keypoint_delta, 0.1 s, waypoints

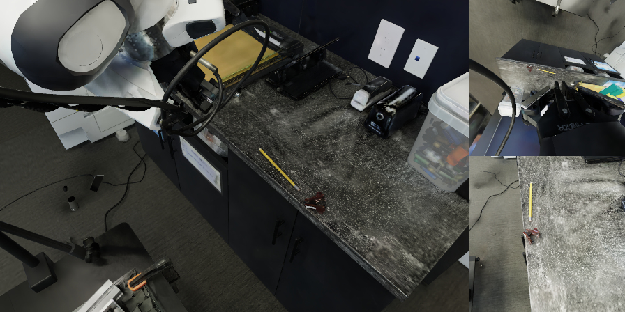R -54 368 432, 23 92 31, -79 0 61, 14. Camera 763, 0 76 65, 100 0 0

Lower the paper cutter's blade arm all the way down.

R495482574504486538508485527
